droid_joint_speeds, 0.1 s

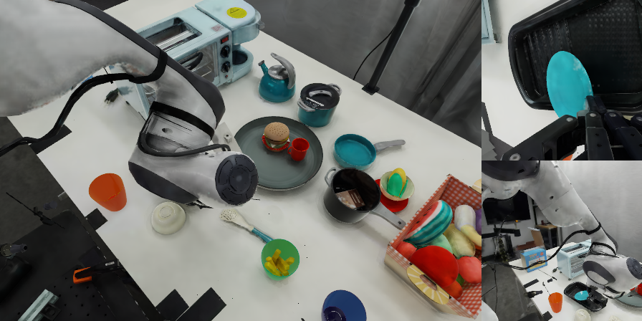R joints 31 18 -36 -137 70 126 125, 474 76 74, 5 62 -78, -7 -78 -62, 3. Camera 305 -293 688, 41 42 -81, 71 -70 0

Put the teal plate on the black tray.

[0.10, 0.07, 0.11, 0.09, 0.07, 0.07, 0.09, 1.00]
